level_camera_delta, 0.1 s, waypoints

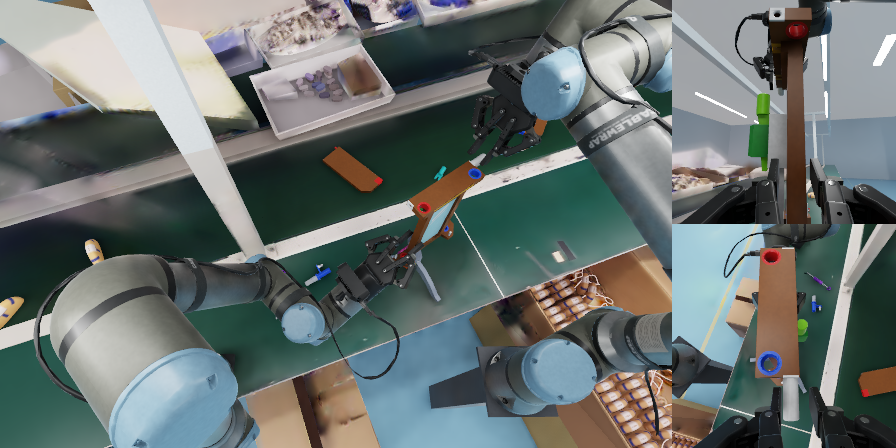R 267 579 452, -36 90 -24, -58 -1 82, 29. L 156 745 347, 74 -42 52, 57 -1 -82, 32. Camera 1008, -2 89 46, 100 2 0

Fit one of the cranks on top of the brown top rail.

R503495502500500499499 L494503496500500500499
